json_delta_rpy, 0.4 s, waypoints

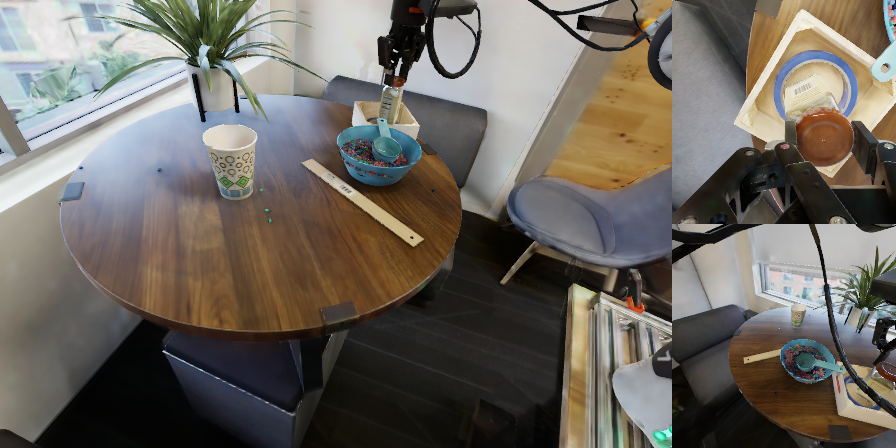R 687 -249 141, -1 -1 -100, 32 95 -1, 43. Camera 414 514 400, 33 -67 -67, -85 -52 10

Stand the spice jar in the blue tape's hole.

{"arm": {"position": {"x": 2.1, "y": 9.2, "z": 2.8}, "rotation": {"roll": 0.8, "pitch": -0.6, "yaw": 2.0}, "grip": 0.04}}
